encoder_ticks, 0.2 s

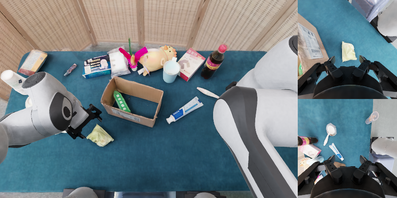R joints -1 -40 1 -154 0 113 46, 326 -252 306, -3 -1 -100, -100 1 3, 85. L joints -11 -9 16 -163 -17 140 102, 304 233 101, -20 -25 -95, -78 62 1, 85. Camera 157 -7 858, 36 1 -93, 4 -100 1
2042,1598,2058,295,2046,3330,2567,85,1918,1946,2227,195,1852,3639,3208,85

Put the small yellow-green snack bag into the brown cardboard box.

2042,1598,2058,295,2046,3330,2567,85,1915,1960,2234,199,1836,3640,3232,85
